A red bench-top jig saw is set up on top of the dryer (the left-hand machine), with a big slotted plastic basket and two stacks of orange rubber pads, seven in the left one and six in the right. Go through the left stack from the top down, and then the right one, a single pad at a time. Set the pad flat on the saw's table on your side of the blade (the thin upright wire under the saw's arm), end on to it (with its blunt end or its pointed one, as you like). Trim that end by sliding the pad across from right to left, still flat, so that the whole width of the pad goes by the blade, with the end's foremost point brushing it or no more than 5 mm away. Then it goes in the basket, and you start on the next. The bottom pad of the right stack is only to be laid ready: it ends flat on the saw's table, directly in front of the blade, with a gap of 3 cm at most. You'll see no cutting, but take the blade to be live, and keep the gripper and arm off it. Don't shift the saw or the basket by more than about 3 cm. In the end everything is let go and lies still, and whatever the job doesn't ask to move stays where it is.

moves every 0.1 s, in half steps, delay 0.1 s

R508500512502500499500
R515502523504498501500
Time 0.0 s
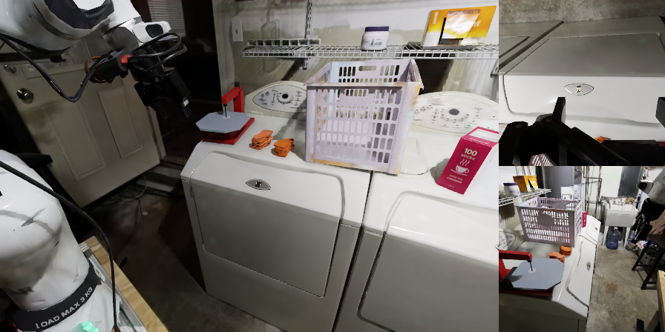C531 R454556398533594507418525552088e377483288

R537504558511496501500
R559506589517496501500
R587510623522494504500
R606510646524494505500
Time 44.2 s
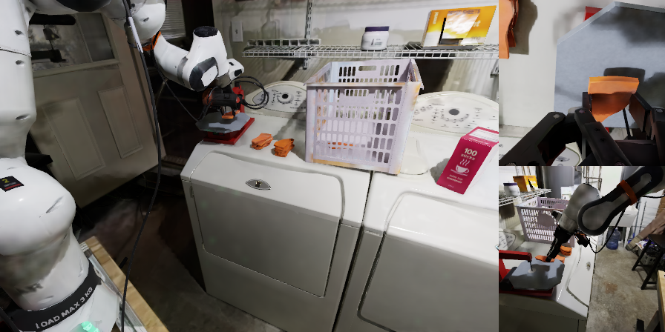C531 R476585488507586550401499517043e428483360

R510528512503504497490
R510514512505504496490
R510504512505504496490
R509502510505504496490
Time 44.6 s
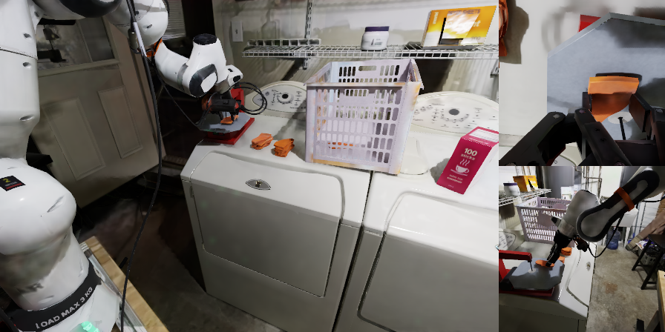C531 R475589489507587550401499517043e429485362

R507504510505504496490
R507506509
R504508505
R502506501
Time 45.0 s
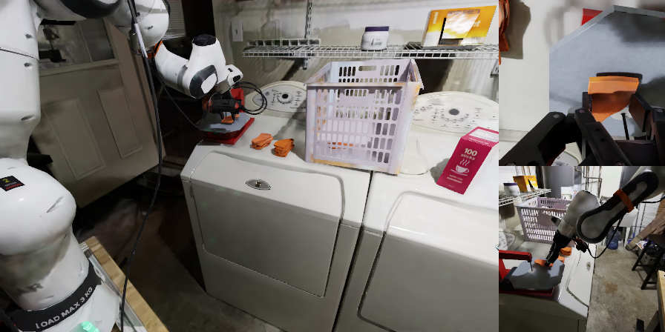C531 R476589490509585551402500518043e429485362

hold
hold
hold
hold
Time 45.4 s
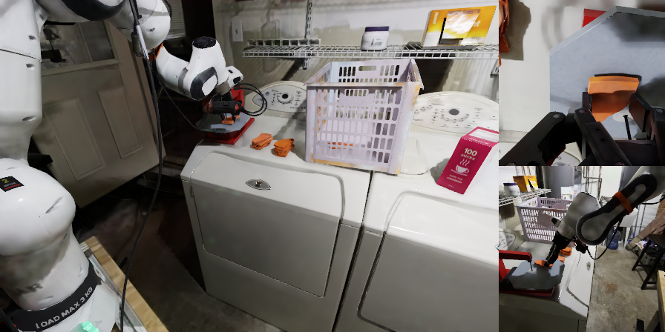C531 R476590490509585552402500518043e429486363

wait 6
R495498491
R493500483
R491502484
R491502484
R492502486
R494502487
R495502489
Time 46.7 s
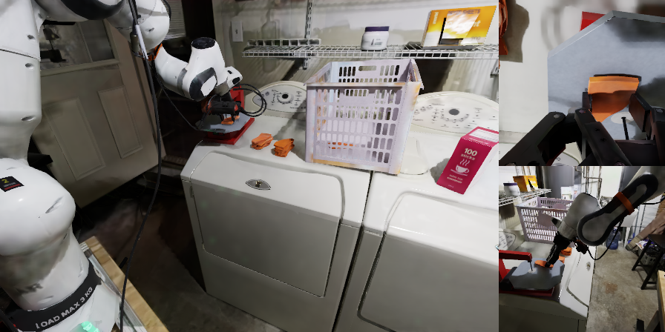C531 R475590490509585551402500518043e429486362

R495502489
R493502491
R493502491
R493502491
R493504491
R493504491
R493504491
R494502493
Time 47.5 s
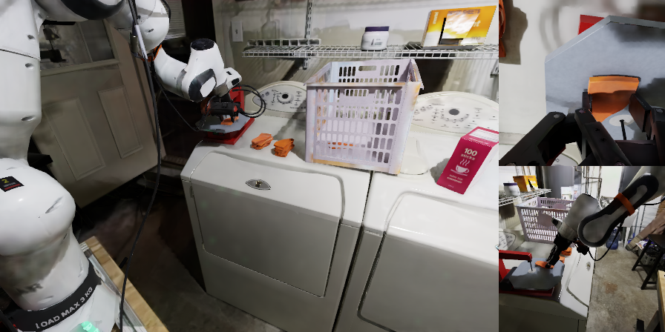C531 R475591489509585551402500518043e429486362

R494502493500498500490
R495502495
R495502495
R496502495
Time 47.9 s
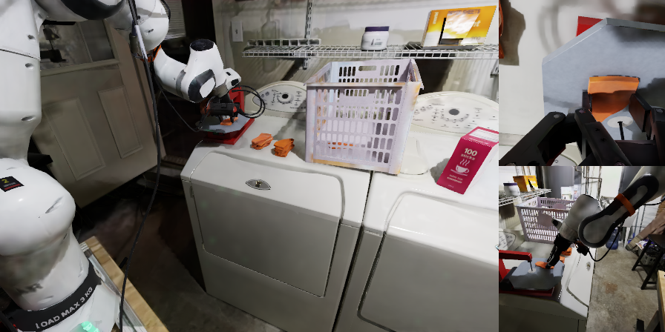C531 R474591489509585551402500518043e429486362

R496502495
R491504496
R483506499
R476504503500496500490
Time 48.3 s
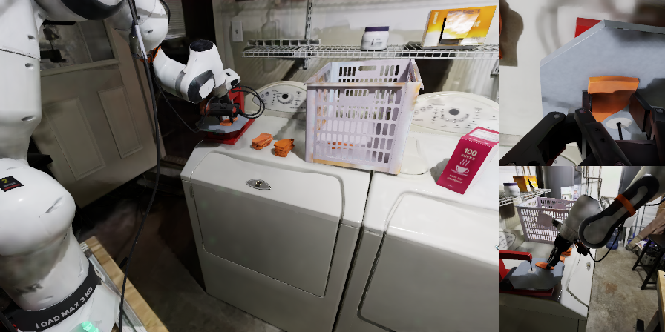C531 R474592489509585552402500518043e429486363

R470504504
R466504506498494501490
R464504506
R464504506
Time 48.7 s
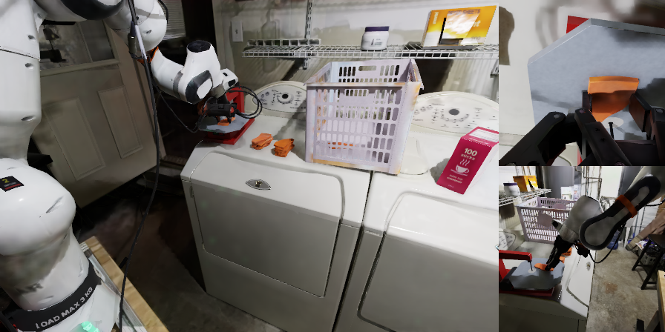C531 R471592490508585552401500516043e428485363

R466504506498494501490
R466504506
R468504505
R468504505498496501490
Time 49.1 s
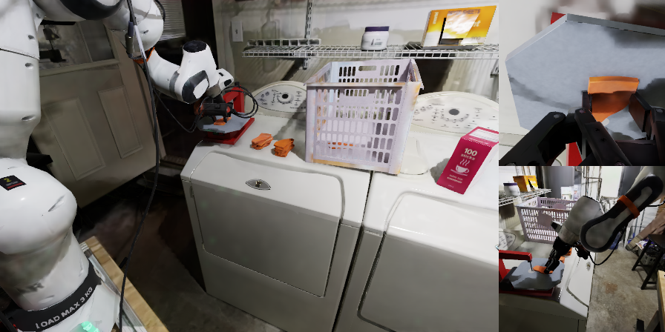C531 R467592491507585552401500514043e428485363

R466504506
R465504508498496501490
R457504510498494501490
R449504512498494501490
R442504515498492501490
R440504515498492501490
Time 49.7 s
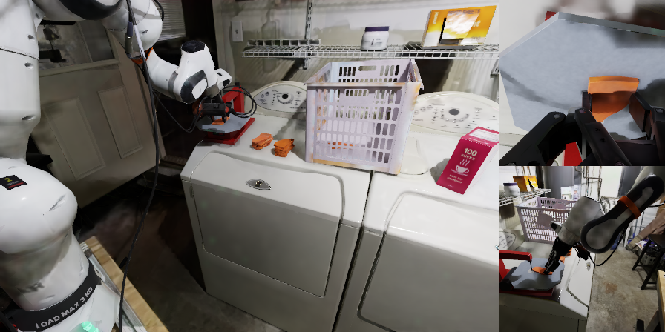C531 R466592492507585553401500513043e427485363

R438504516498492501490
R438504518498492501490
R440504517498492501490
R440504517498492501490
